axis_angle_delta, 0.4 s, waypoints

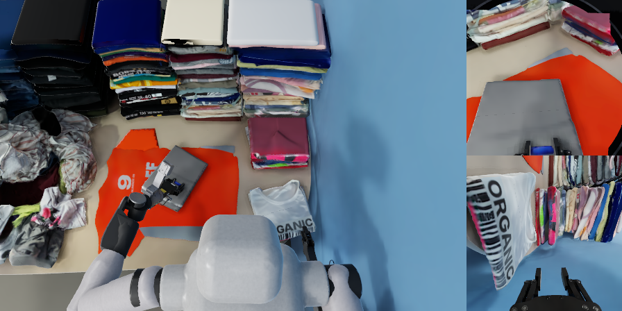R 188 -244 126, 97 9 -23, 23 1 97, 31. L 422 248 37, 58 -40 -71, -58 -82 0, 37. Camera -32 32 1252, 43 -2 -90, -2 -100 1

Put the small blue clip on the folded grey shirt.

right position: 0.0 0.0 0.0; gripper: 3.2
left position: 0.0 0.0 0.0; rotation: -0.81 -0.51 -0.29 0.2; gripper: 5.3
